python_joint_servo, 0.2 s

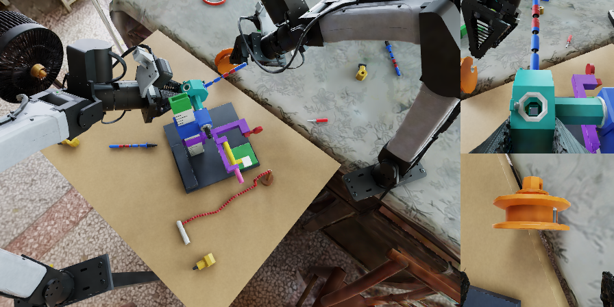R joints 24 102 65 -17 -15 32, 392 -176 92, 42 47 -78, 5 -87 -49, 94. L joints -39 101 67 -1 42 26, 288 15 177, 3 -90 -43, -100 -3 0, 26. Camera -83 15 709, 36 -10 -93, -32 -95 -2
right.servo_j([0.419, 1.785, 1.142, -0.290, -0.269, 0.567])
right.gripper.move(0.094)
left.servo_j([-0.686, 1.764, 1.161, -0.017, 0.740, 0.452])
left.gripper.move(0.026)

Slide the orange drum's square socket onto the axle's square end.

right.servo_j([0.437, 1.831, 1.142, -0.185, -0.221, 0.601])
left.servo_j([-0.701, 1.755, 1.207, -0.127, 0.685, 0.478])
left.gripper.move(0.022)
